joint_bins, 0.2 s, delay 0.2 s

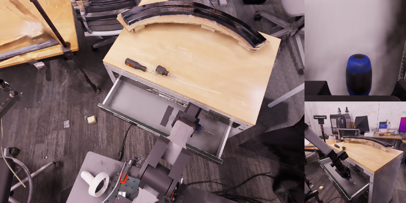R joints -4 123 68 -13 0 -94, 442 -73 -149, 37 -2 -93, 93 1 37, 33. Camera 168 -5 770, 30 17 -94, 44 -90 -2

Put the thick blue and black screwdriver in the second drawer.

128 132 127 133 128 128 47
